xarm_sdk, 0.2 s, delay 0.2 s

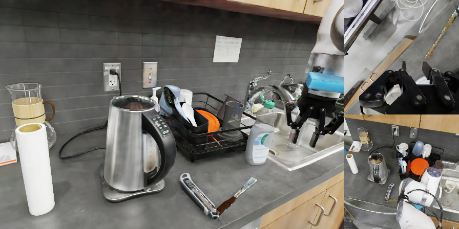R 313 4 171, -4 9 -99, 77 63 3, 40. Camera 99 577 417, 76 -54 -37, -55 -83 8
arm.set_servo_cartesian([312.9, 3.8, 171.3, 178.4, -5.6, 129.4])
arm.set_gripper_position(385)

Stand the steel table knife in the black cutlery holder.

arm.set_servo_cartesian([349.4, 40.8, 128.2, 179.3, -8.0, 112.3])
